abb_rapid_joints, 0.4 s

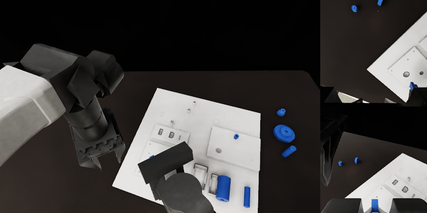R joints 38 86 34 31 11 3, 340 -22 88, 83 42 -36, 45 -89 1, 9. L joints -24 117 114 -85 -3 -48, 326 81 144, 4 3 -100, 42 -91 -1, 40. Camera 175 -36 559, 59 0 -80, 0 -100 -1
T_ROB_R: MoveAbsJ [38.0,86.3,34.0,30.6,10.7,3.3], vmax, fine, tool0;
T_ROB_R: g_MoveTo 9.5;
T_ROB_L: MoveAbsJ [-23.7,117.0,113.6,-84.7,-2.5,-48.4], vmax, fine, tool0;
T_ROB_L: g_MoveTo 39.8;

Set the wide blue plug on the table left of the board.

T_ROB_R: MoveAbsJ [48.5,91.3,37.6,32.9,22.0,8.1], vmax, fine, tool0;
T_ROB_R: g_MoveTo 0.0;
T_ROB_L: g_MoveTo 40.3;
